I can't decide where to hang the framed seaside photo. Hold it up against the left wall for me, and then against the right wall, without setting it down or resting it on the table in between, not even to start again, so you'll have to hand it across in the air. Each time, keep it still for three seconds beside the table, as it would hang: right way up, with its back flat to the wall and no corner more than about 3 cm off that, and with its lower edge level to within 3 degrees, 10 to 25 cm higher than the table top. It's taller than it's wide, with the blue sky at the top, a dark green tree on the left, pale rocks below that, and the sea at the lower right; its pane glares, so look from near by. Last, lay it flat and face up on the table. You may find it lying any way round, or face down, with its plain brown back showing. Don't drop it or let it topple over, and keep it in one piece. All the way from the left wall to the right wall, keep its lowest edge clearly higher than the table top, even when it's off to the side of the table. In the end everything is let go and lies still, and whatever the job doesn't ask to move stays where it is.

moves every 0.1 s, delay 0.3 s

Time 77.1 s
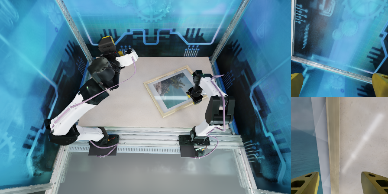C561 R580717361501600497543497410047 L465597369499491600529595509080

hold
hold
hold
hold
hold
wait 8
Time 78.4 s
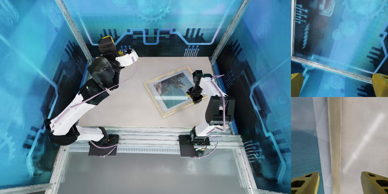C561 R580717361500600498543498410047 L465597369499491600529595509080

done
